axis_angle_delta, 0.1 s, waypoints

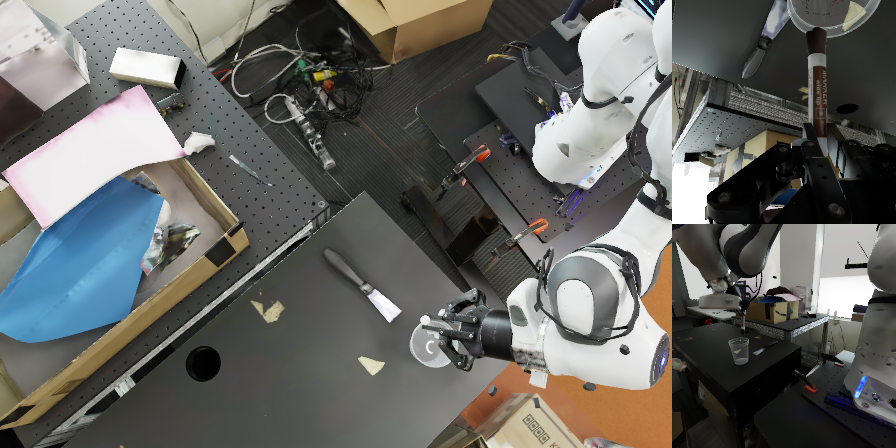R 515 135 242, 44 -53 -72, 76 65 -1, 16. Camera 702 112 1131, -16 -23 -96, -83 55 0

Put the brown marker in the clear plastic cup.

position: 0.7 1.0 -0.1; rotation: -0.03 -1.00 -0.09 1.0; gripper: 0.0
